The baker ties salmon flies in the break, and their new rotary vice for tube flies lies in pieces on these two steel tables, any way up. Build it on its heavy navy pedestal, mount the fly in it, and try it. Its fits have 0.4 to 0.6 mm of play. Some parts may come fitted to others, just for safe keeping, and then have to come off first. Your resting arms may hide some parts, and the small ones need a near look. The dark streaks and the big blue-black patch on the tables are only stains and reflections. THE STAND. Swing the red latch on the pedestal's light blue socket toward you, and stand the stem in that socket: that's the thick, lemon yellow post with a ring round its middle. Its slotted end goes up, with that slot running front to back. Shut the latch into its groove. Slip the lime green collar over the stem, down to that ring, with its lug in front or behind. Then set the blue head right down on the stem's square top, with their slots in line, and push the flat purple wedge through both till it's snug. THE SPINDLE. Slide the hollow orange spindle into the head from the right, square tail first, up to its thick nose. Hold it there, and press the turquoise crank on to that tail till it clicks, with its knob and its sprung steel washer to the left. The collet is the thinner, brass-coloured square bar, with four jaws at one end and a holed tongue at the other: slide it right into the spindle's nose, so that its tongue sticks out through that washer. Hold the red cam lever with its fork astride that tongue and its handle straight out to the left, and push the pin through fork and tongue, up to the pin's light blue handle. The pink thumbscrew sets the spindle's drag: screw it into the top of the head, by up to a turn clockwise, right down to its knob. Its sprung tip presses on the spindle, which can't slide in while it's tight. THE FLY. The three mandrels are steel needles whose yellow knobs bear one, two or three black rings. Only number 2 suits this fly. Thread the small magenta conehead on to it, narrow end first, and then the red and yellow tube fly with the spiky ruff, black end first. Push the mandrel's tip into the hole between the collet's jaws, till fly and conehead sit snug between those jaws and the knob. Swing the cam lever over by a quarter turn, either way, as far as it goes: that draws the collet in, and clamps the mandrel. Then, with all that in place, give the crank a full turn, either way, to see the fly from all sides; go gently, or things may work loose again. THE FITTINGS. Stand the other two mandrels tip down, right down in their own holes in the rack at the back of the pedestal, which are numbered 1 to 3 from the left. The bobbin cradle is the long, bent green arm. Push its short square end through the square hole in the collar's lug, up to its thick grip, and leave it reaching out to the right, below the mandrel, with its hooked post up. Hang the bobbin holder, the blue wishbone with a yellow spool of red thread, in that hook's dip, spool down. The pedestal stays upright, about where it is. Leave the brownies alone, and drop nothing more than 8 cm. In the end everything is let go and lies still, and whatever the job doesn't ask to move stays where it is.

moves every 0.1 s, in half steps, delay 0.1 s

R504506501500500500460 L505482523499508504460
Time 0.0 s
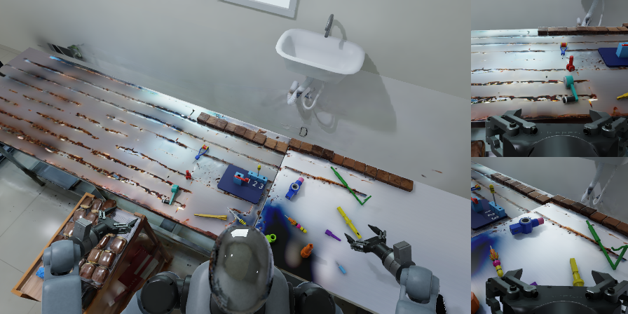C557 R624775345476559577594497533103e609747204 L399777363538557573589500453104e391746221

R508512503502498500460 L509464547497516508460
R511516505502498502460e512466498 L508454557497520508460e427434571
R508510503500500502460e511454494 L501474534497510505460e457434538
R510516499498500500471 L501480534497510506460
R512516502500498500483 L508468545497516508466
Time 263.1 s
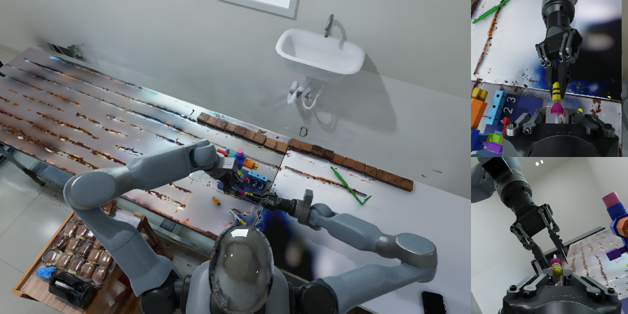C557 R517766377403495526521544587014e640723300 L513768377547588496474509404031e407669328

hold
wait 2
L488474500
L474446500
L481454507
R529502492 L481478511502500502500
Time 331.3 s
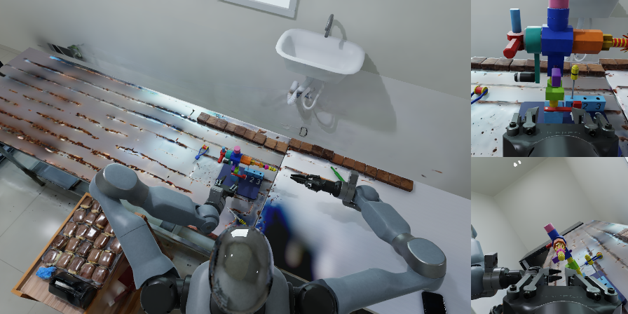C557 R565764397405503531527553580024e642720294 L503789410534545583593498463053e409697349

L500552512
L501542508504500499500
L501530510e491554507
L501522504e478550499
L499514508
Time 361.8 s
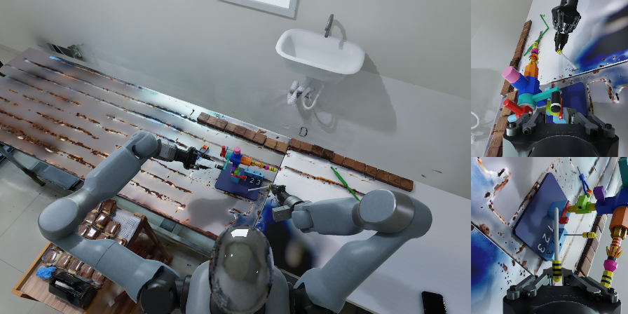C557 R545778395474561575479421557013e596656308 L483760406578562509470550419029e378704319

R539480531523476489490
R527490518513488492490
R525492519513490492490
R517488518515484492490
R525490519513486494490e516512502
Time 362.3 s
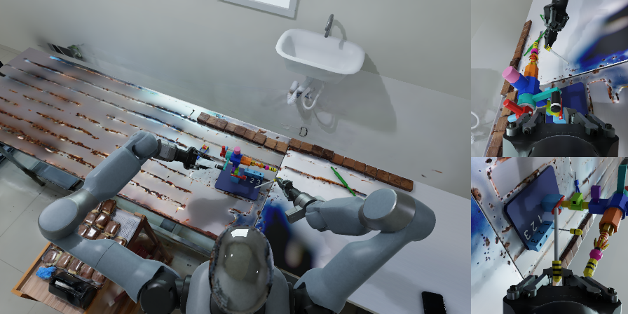C557 R550774400465550579464415538013e598657308 L483760406578562509470550419029e378704319

R518494512510492497490e516510500
R516496512508494497490
R510494511507492495490
R512494511508492497490
R511496509508494497490
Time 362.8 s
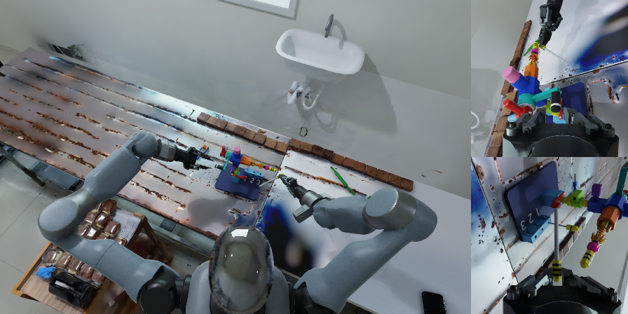C557 R553772403459545580457414527013e601659309 L483760406578562509470550419029e378704319

R513498508506494497490
R509496509506494497490
R509496509506494497490
R509498505504496497490
R506500503
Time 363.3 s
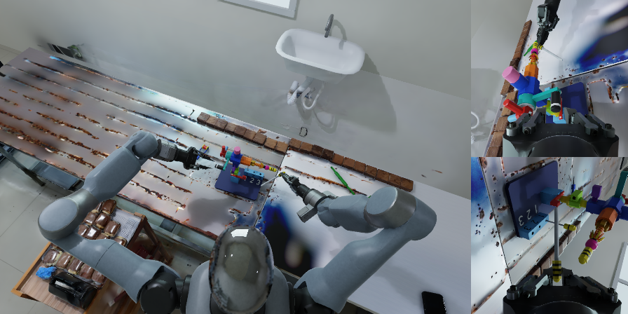C557 R555771404455542579454413519013e601660310 L483760406578562509470550419029e378704319

R502500502
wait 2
R510492511511488494490
R519484522523476489490
R532486530525476489490
R531486532527476488490
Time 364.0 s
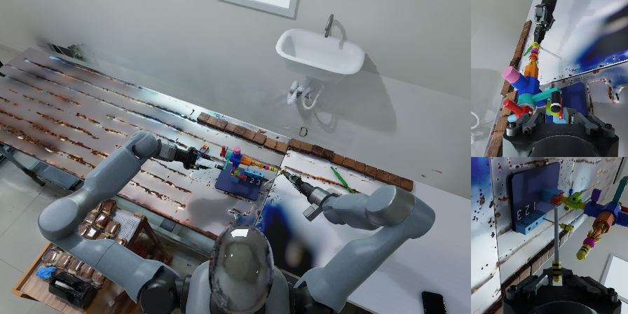C557 R556769406448536577448415504013e603662312 L483760406578562509470550419029e378704319

R526486531526474486490
R524488531526474486490
R520486530526476486490e521534519
R518490528526476486490e521536519
R512486529527474488490
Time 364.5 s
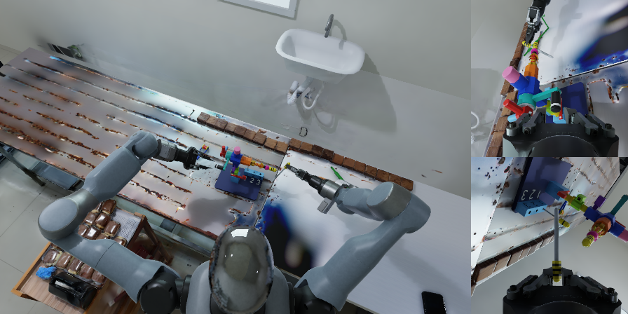C557 R561766412433525570442424472013e606670318 L483760406578562509470550419029e378704319

R510490527527474488490
R506492525526474486490
R501494524526472486490
R495494523526472486490
R491496521526474486490e517542520
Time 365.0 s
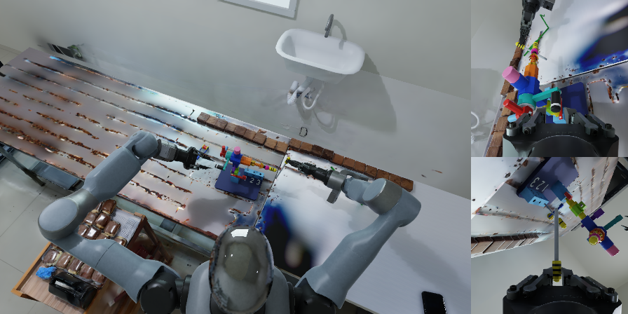C557 R561765416419518556446440441013e608678325 L483760406578562509470550419029e378704319

R482500519527474488490e519544518
R482498519529474490490
R469506512527472488490
R463510511526474486490
R455512508526474486490e503538520
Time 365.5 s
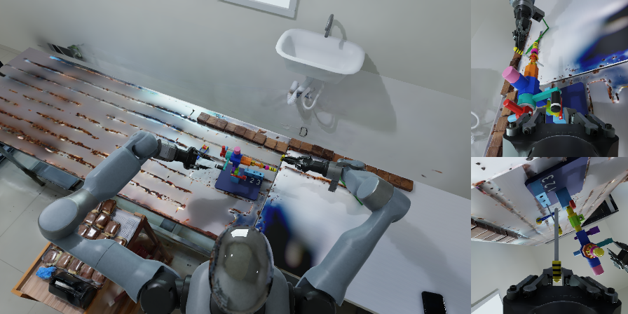C557 R556766419409516538459462417013e609688332 L483760406578562509470550419029e378704319

R452512507527472488490e506542517
R453506513527474490490
R453512509527474488490
R471506506517484492490e503526510
R477508505513486494490e512530502
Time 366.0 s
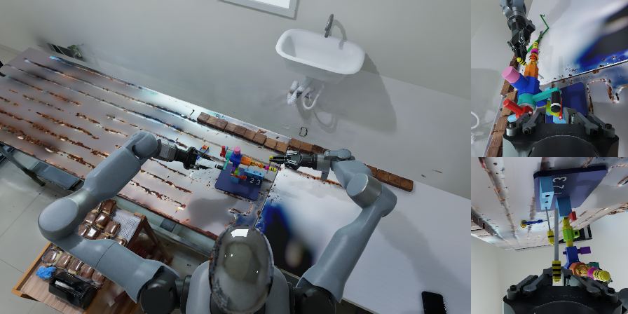C557 R544769420404520519478486404013e606696338 L483760406578562509470550419029e378704319

R477504509516486496490
R468508504515484494490
R480506505511490494490
R488508504508494497490e516524498
R490512501506494497490e523530493
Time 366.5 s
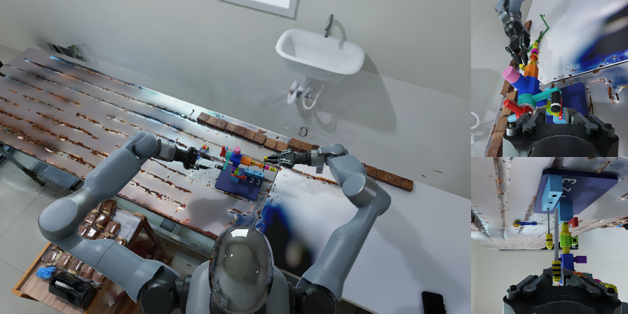C557 R539772420403524510489498401013e605701341 L483760406578562509470550419029e378704319

R493506505
R493506505504498499490
R494508503
R492508503504496497490e514524496
R492508503e518528496
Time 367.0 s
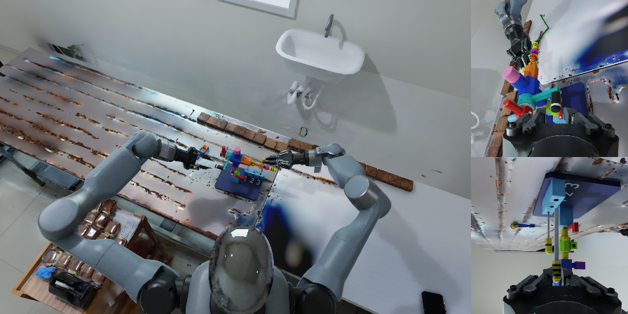C557 R537775420403525508492500400013e608705340 L483760406578562509470550419029e378704319

R495502507504500501490
R498502502
hold
hold
hold
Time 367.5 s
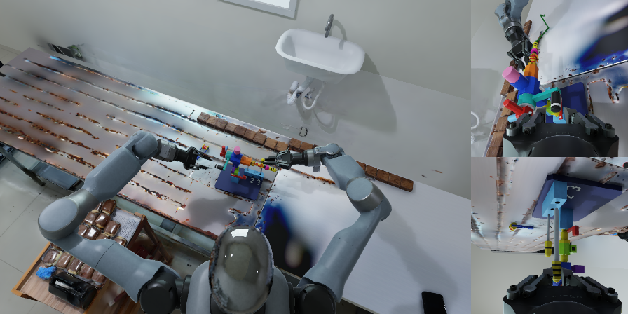C557 R537775421403525507493502400013e609709340 L483760406578562509470550419029e378704319

hold
R500506502498500500490
R500512502496498503490
R500512498
R500508500e513520494
R498504500e517518490
R500502502
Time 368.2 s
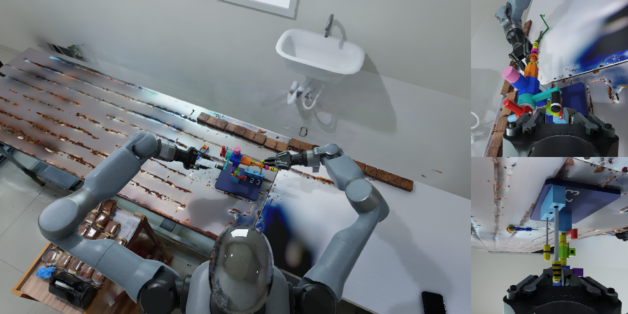C557 R537778421403524506494501400013e610712340 L483760406578562509470550419029e378704319

R500506500
R502506500
R502508500
R500506502e513518492
R500506500e515522490
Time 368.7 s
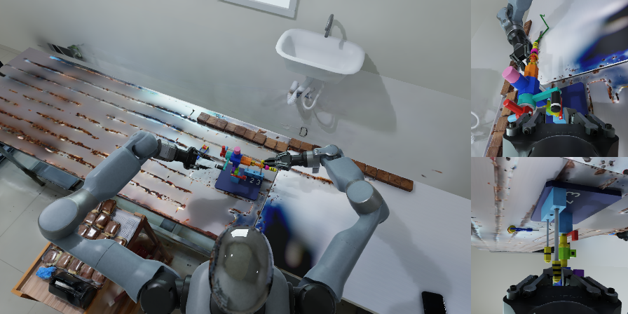C557 R537779421403524506494501400013e611714340 L483760406578562509470550419029e378704319

hold
hold
hold
hold
R500510502
R500518502
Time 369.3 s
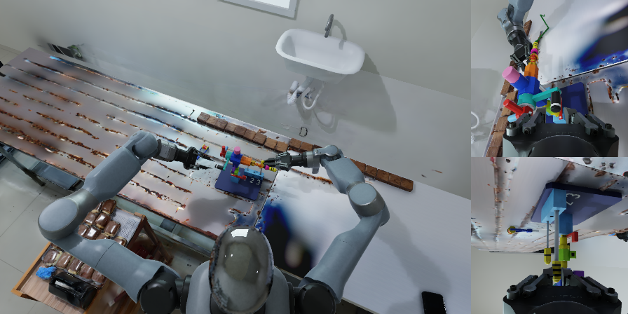C557 R537780421403524506494501400013e613717339 L483760406578562509470550419029e378704319

R500516500
R500512500
R500512500e507518495
R500514500e509522495
R500510502
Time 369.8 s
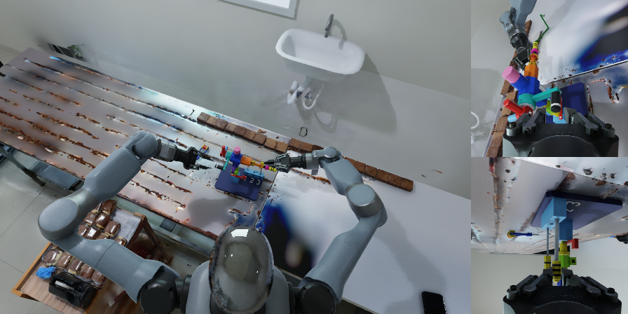C557 R537783421403524506494501400014e613720339 L483760406578562509470550419029e378704319

R500506500
R500504500
R500506500
R498508500e507514495
R498508500e509516493
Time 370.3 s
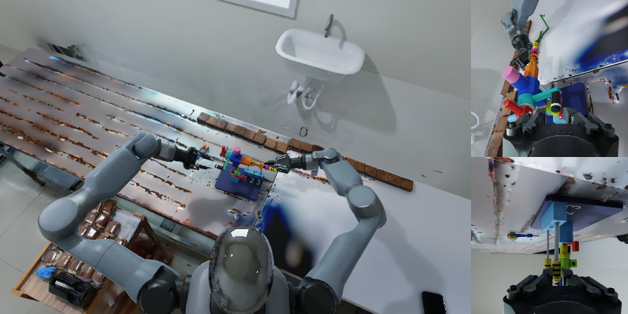C557 R537785421403524506494501400014e613722339 L483760406578562509470550419029e378704319

hold
hold
hold
hold
R500500500500500500514
R500500500500500500512
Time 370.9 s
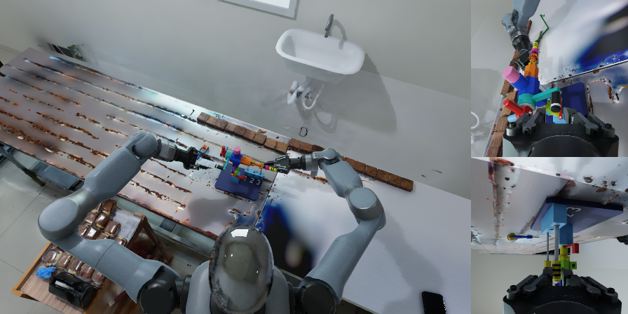C557 R537786421403524506494501400014e614724338 L483760406578562509470550419029e378704319

R500500500500500500509
hold
hold
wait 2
R530492498 L501484490486496498500
R558484496 L499466480471490496500
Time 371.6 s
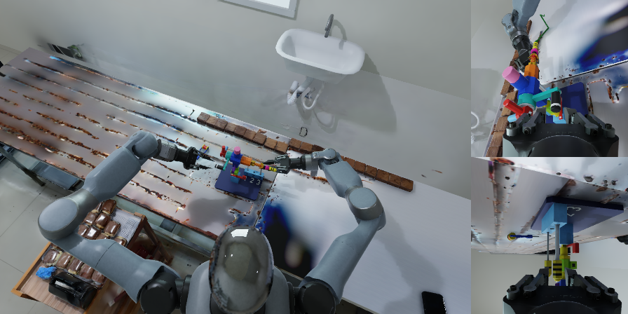C557 R537785421403524506494500400024e614724338 L483760406578562508471548417029e378704319

R553486501 L500470488481492497500
R551494501499508496506 L500472488481494497500
R560498494497510492506 L501470478471490496500
R548498495497508494505 L501476490484494498500
R544502494495510493500 L500484488486496498500
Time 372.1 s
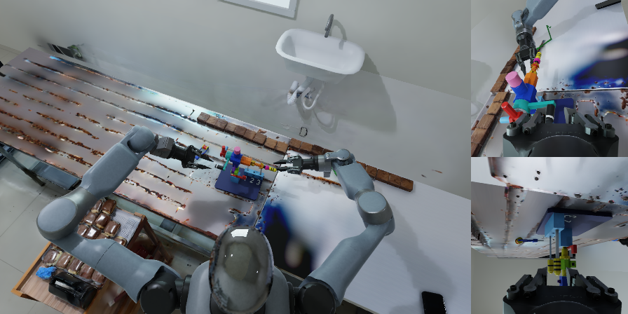C557 R552784420404527511489499401029e620722333 L482753401580560501479530407029e379702319

R553508491492516489500e538480456 L501486482477492497500
R563508491492518489500e540480452 L502484484477492497500
R557504488492516489500 L500490482477492497500
R559508488492516487500 L499496480473490498500
R559506490492516489500 L500500482477492497500
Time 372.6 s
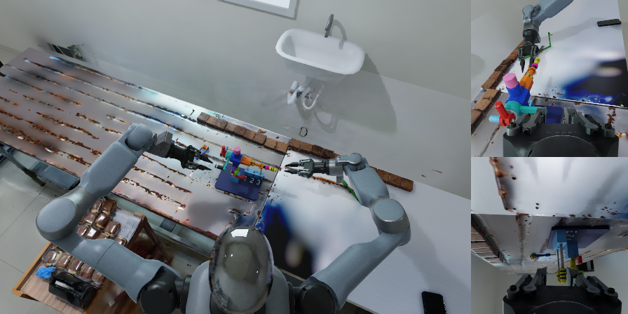C557 R566786418410538522474495403030e627717324 L483750397581558495486512402029e379702319

R557508490492516489500 L500502482477492497500
R561508490492518487500 L499506478473492496500
R557506490492516489500 L499508480475492497500
R555508490492516489500 L500508482475492497500
R563510491492518487500 L501502480473492496500
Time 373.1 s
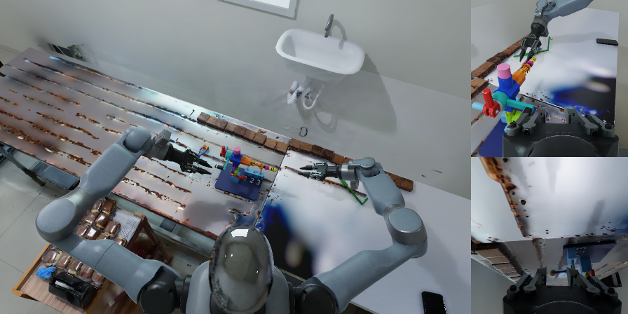C557 R583789416420550533457491410030e633712313 L482750392584553489494489401029e378702318

R559506490492516489500 L500504482477492497500
R557506490492516489500 L498502484477492497500
R561508491492518489500 L500500482473492496500
R557508492494516489500 L500500486475492497500
R557508490494516489500 L498504488475492497500
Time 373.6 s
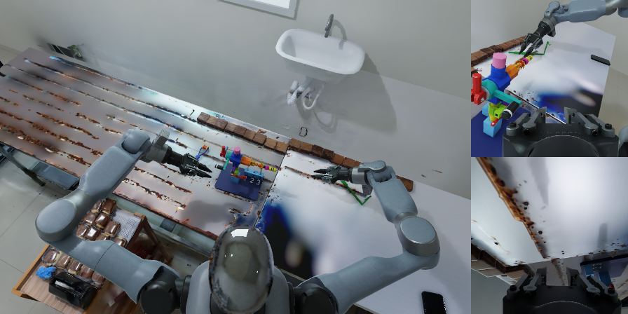C557 R599792414433561541442491419030e637709305 L482750388586548484501467406029e378703318

R561508490492518487500 L498504488473492496500
R559508492492516489500 L497506490477492497500
R555506492492516489500 L497512492477490497500e504488499
R565510491492518487500 L499518492473490496500e506484503
R559508492494516489500 L499524490476494499500
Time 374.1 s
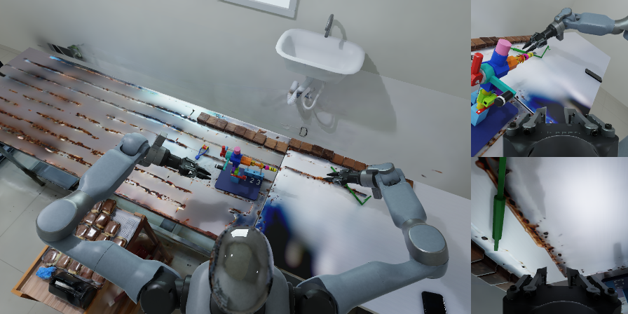C557 R613795413445571545431492428030e639708299 L482751386589541482506449414029e378703317

R557508492492516489500 L499524494478494499500
R563508491492518489500 L499528496475492497500
R560506494494516489500 L498530498477492497500
R555508492494516489500 L498528498482492499500e512486512
R548506495495514491500 L500526500482494499500e514478514
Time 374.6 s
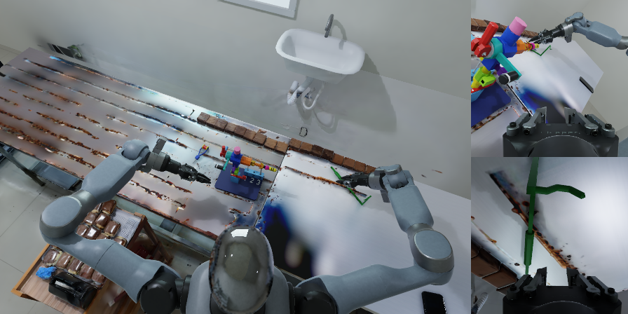C557 R630797411462579548419497442030e640707295 L482757385592534480510431428029e379703320

R538506495495510493500 L500524498484496500500
R534506497495508495500 L500518498488496498500
R528502498497508494500 L498516498490496497500
R518502500499506496500 L498512500492496499500e514480510
R510504501500504498500 L500506500e517470510
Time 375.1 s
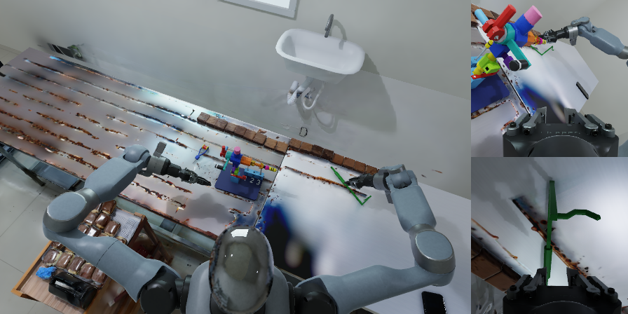C557 R637799410470582548415499448030e640706294 L481761384593531480511424436029e381701322

R508508501e495492509
R508510501498502498500e495492511
R508506503
R507504505500502498500 Le513480508
R506508503498504498500 Le516476510
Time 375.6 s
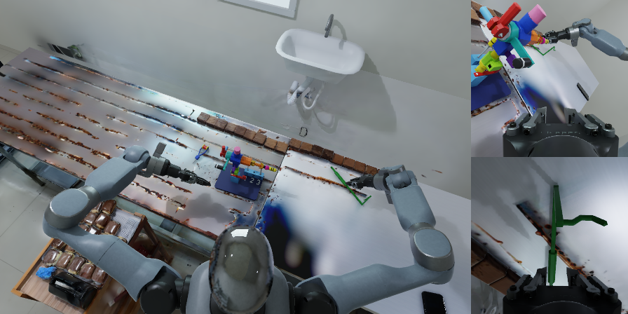C557 R639801410472583548414499450030e639705296 L481762384593531480512424436029e382698323

R506506503
R505502503
hold
hold
R496498501
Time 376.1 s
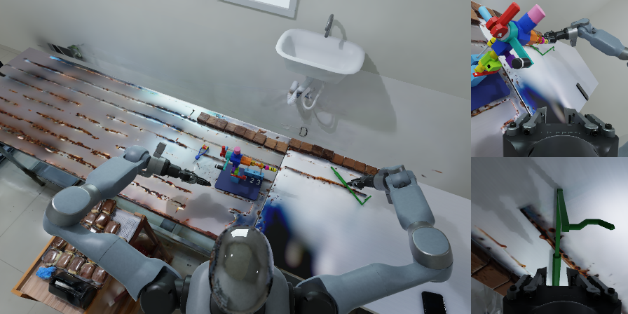C557 R641802410473584547413500451030e639706297 L481762384593531480512424437029e384696323

R496498501
hold
hold
hold
R493512509502500498500
R490524516
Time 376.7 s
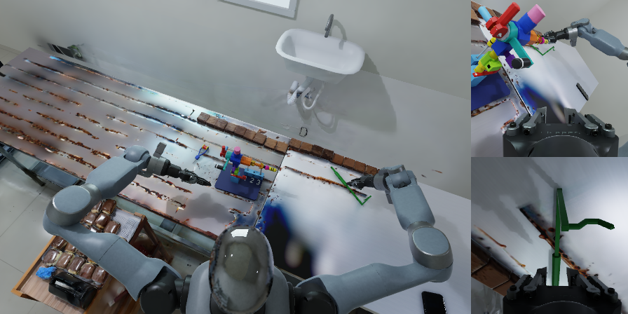C557 R640802411473584548413500451030e639706297 L481762384593531480512424436029e384695323

R489524510
R497522506
R501518510
R501518508
R503514506
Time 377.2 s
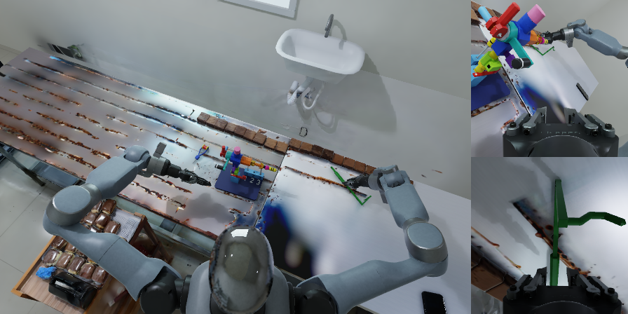C557 R637807414473584548413500451030e638707301 L481762384593531480512424436029e384695324

R503512506
R503512504
R503510504
R503510504
R503510506
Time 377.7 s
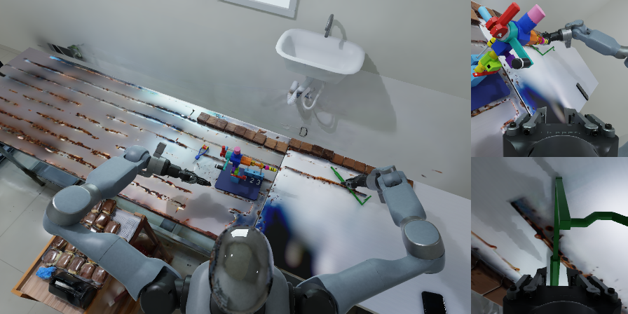C557 R637809415473584548413500451030e637707303 L481762384593531480512424436029e384695324

R503508504500500498476
R504504501500500498476
R504502499500500498483
R504502499500500500492
R504502499500500500492
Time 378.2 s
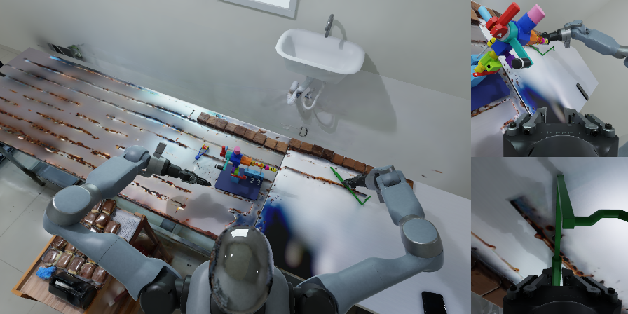C557 R637810416474584548413501451014e637708304 L481762384593531480512424436029e384695324

R504502499500502500492
hold
hold
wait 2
R500470498 L502500500
R498440498500498500490 L504500499
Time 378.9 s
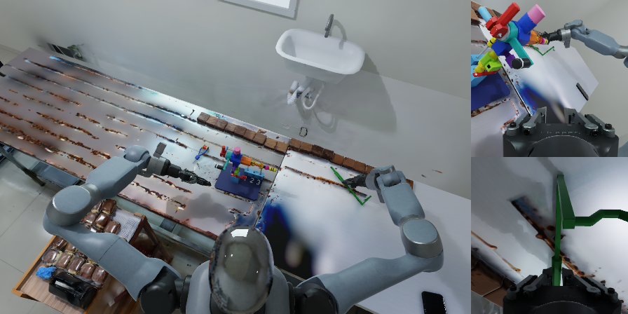C557 R637809415474584547413500451014e637707303 L481762384593531480512424436029e385695324

R497446505 L504500499
R486468500504496497490 L506500499e511486507
R477480491504494497490 L506500499e513482506
R450472491508486497490 L506502497
R436472489509480495490 L504502497
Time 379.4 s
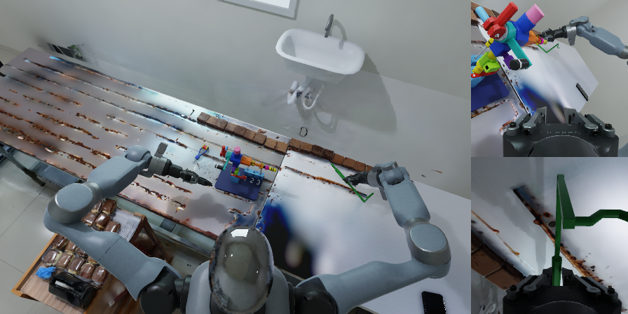C557 R634800414474583548415503448014e638705298 L483762384593531480512424436029e386693324

R425472486509478495490 L504500499
R425474484509478495490 L504500499
R423476484511478494490 L506500499
R423478484511478494490 L506500499e511486507
R448484489506486497490 Le513484506
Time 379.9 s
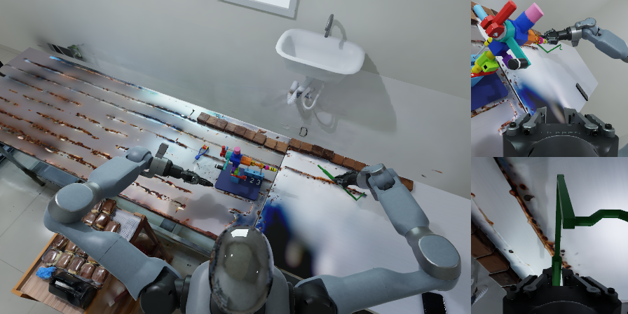C557 R616795410469581550428514433014e640704290 L484762384593531480512424436029e386692325

R450482489506486497490 L502502498
R442482486509482495490 L502502498
R425478484511478494490 L504500499
R448484489508486497490
R450484489508486497490 L504502499
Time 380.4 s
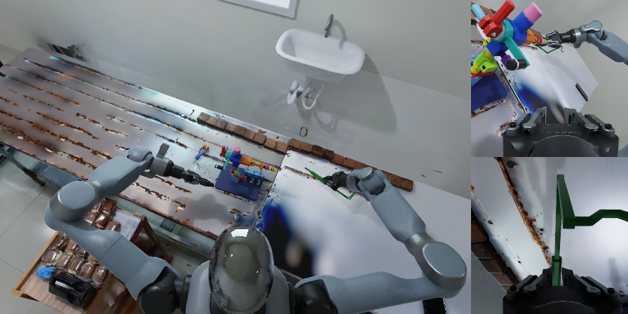C557 R604791406465579550437521425014e641704286 L485762383593531480512424437029e388690325

R442482486509482493490 L504502499
R425478484509478493490e497488494 L506500499
R448482489506486497490 L504500499e509490505
R450484489508484497490 L504500499e509490505
R442482488509482495490 L504500499
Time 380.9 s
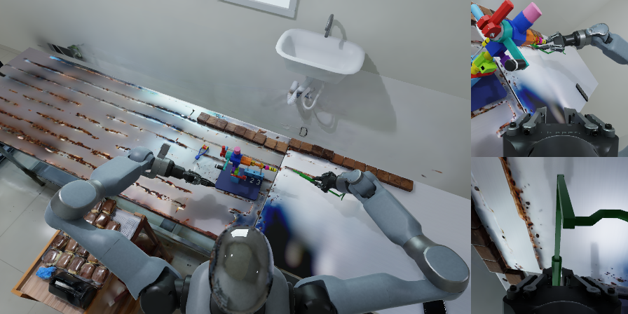C557 R591788403462578550449528419014e641703284 L486762383593531480512424436029e388690326

R427478482509478493490 L504500499
R450482489507486495490
R450482491508484497490 L504500499
R440482488509482495490 L504500499
R427476484511478492490 L506500499
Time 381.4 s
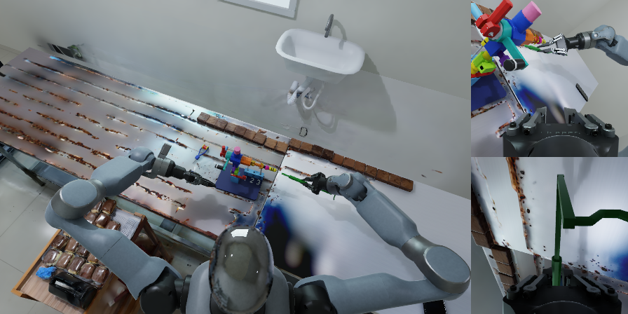C557 R578785400458576550463536414014e641702284 L486762383593531480512424437029e389689326

R450482489507484495490
R450484489508486497490 L504500499
R440480488509482495490 L504500499
R425476482509476493490 L504500499
R452482490507486495490
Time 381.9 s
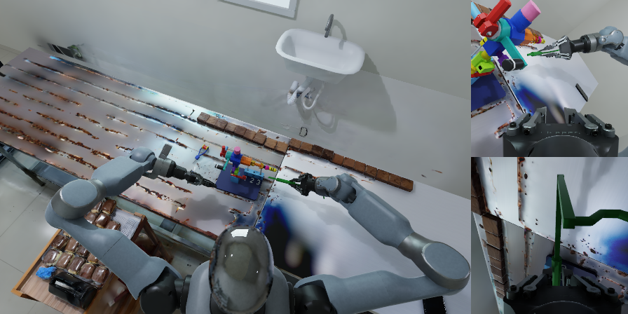C557 R563781396454575548478543412014e639699287 L487762382593531480512424437029e389689326

R452484488507486495490 L504500499e509492505
R442482486509482495490 L506500499e509490505
R425476482511478494490 L504502497
R452486488507486495490
R452488486505484495490 L502502500
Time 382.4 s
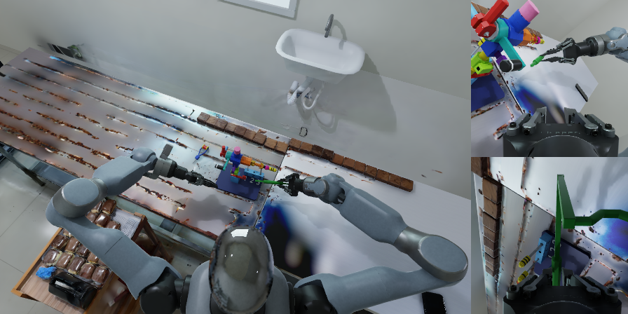C557 R550776393451573547493550414014e637694291 L488762382593531480512424436029e390687326

R442484486507480495490 L504502499
R427480482511478492490 L506500499
R452488488507486495490 L504500499
R452488486505486495490 L504500499
R442484486507482495490 L506500497
